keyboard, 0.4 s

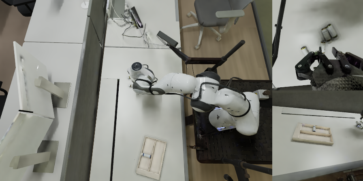R -2 1241 449, -1 100 -1, -17 -1 -98, 44. Camera 1325, 0 95 30, 100 0 0

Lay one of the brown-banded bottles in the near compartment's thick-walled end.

> a5 f8 w1 x1
